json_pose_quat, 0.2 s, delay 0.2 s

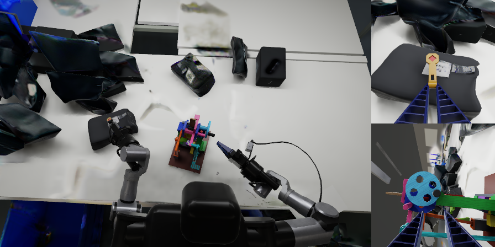R 392 -121 227, 68 73 5, 11 -3 -99, 35. L 485 420 137, 65 58 -49, 66 -75 0, 14. Camera 55 48 1298, 38 0 -93, 4 -100 2
{"right": {"position": [0.392, -0.121, 0.227], "rotation": [0.660, -0.653, 0.219, -0.300], "gripper": 0.035}, "left": {"position": [0.485, 0.420, 0.137], "rotation": [0.179, -0.807, -0.305, -0.473], "gripper": 0.014}}

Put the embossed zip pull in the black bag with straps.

{"right": {"gripper": 0.036}, "left": {"position": [0.490, 0.441, 0.132], "rotation": [0.187, -0.808, -0.334, -0.448], "gripper": 0.000}}
